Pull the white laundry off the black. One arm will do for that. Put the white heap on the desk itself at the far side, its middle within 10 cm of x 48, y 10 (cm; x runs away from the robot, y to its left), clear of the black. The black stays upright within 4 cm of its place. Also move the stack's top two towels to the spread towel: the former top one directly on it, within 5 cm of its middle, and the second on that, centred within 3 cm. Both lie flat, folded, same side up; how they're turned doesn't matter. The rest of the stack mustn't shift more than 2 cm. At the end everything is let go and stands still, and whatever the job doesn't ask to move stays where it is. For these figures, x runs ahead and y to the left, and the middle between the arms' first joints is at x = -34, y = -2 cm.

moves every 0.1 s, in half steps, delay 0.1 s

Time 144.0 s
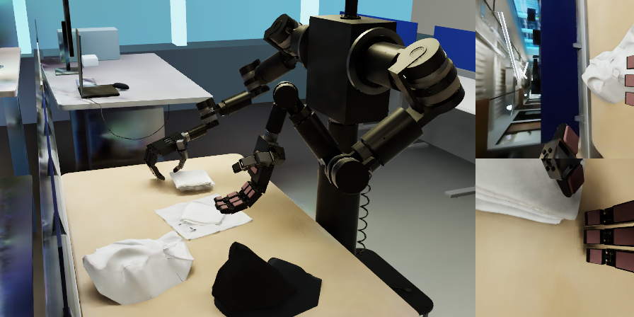C520 R423730821495550413420550533057e526648892 L495655632473536411567440456113e580651630

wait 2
R500502500
R500504500
R500506500
R500504500
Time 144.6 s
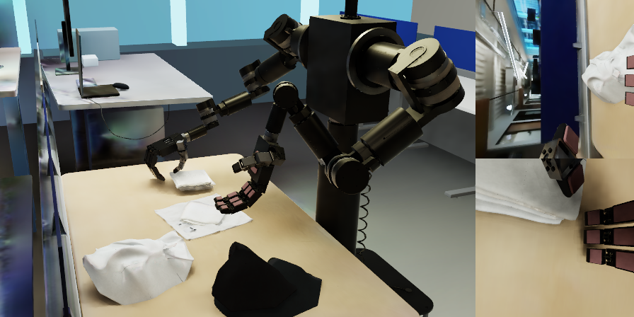C520 R423730821495550413420550533057e527648891 L495655632473536411567440456113e580651630

R500504500
R500506500
R500506500
hold
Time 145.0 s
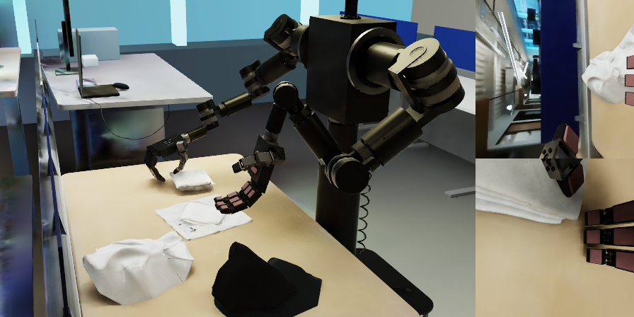C520 R423731821495550413420550533057e527649890 L495655632473536411567440456113e580651630

R502504501
R502504501
R500504500
R500504500
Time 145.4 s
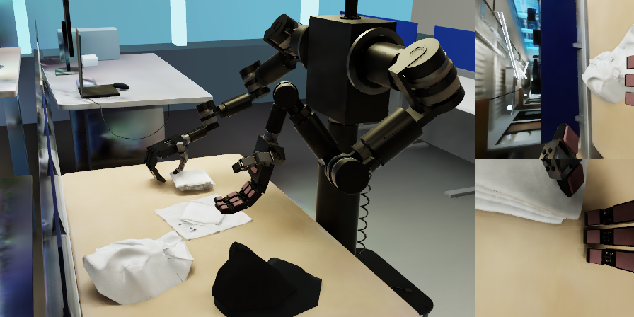C520 R423732821495550413420550533057e527650890 L495655632473536411567440456113e580651630

R500500500
hold
hold
hold
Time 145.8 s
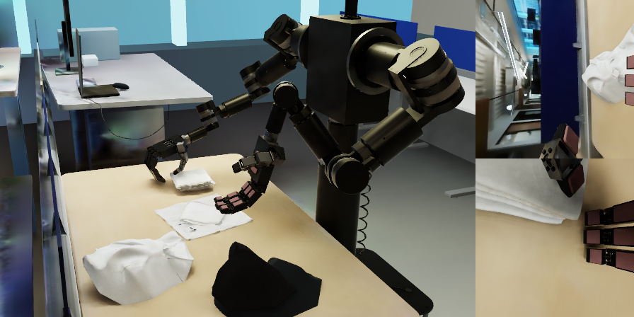C520 R423732821495550413420550533057e527650889 L495655632473536411567440456113e580651630

hold
R486502497
R473502492
R471500492
R473500492
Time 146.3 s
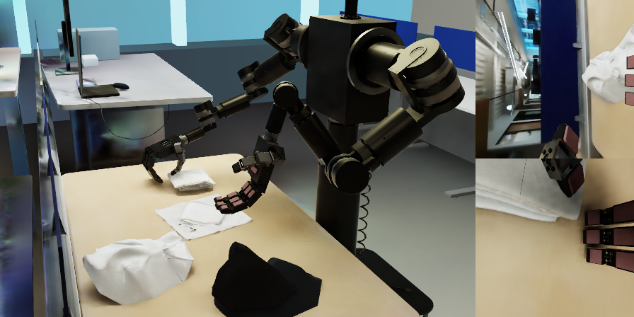C520 R420733820495550413420550533057e524650888 L495655632473536411567440456113e580651630

R484500496
R496500499
hold
hold
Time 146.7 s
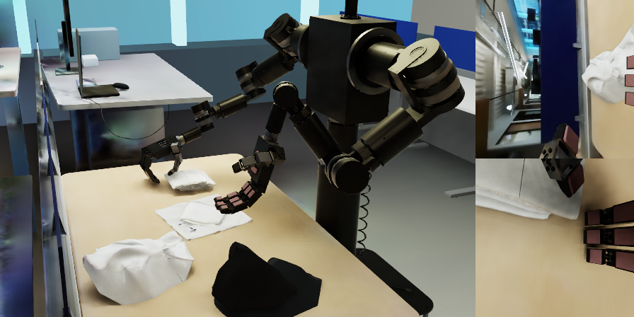C520 R417733820495550413420550533057e522649886 L495655632473536411567440456113e580651630

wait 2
R500500500500500500495
R500500500500500500495
R500500500500500500489
R500500500500500500489
R500500500500500500489
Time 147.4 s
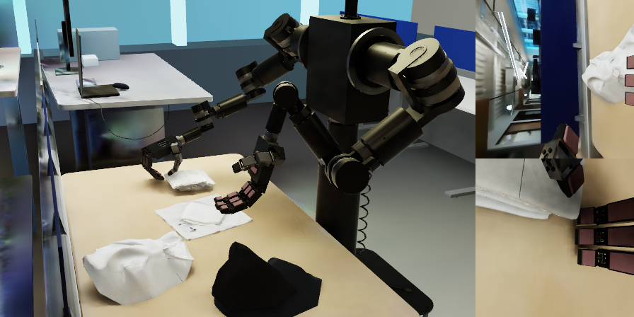C520 R417733820495550413420550533039e522650886 L495655632473536411567440456113e580651630

R500500500500500500489
R500500500500500500489
R500500500500500500489
R500500500500500500494
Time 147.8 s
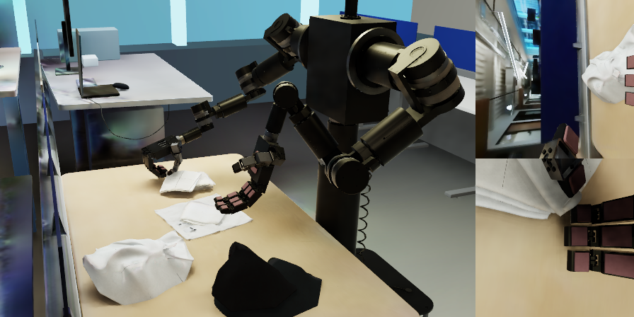C520 R417733820495550413420550533016e522650886 L495655632473536411567440456113e580651630

R500500500500500500491
hold
R500500500500500500496
R500500500500500500495
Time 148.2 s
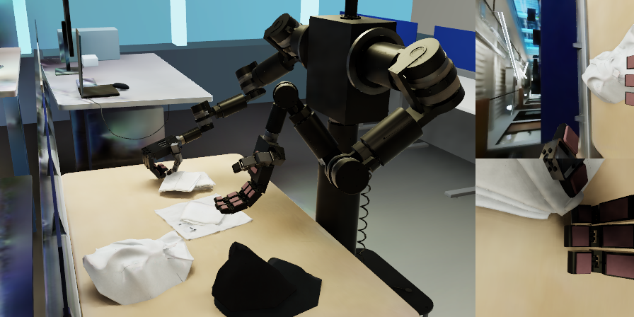C520 R417733820495550413420550533003e522650886 L495655632473536411567440456113e580651630

hold
hold
hold
R500500500500500500505
